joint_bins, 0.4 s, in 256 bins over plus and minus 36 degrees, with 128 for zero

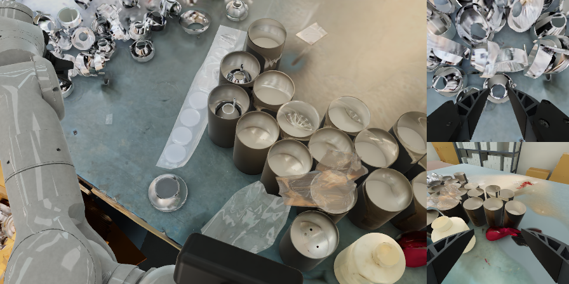R joints 12 56 -6 -128 55 32 48, 255 -422 245, 76 29 -58, 36 -93 1, 89. L joints 170 49 -73 -37 -155 42 -32, 445 627 46, 18 7 -98, 37 -93 0, 44. Camera -2 1 989, 41 16 -90, 36 -93 0

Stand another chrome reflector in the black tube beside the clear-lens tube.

128 128 128 128 128 128 128 253 130 123 114 131 137 130 133 126
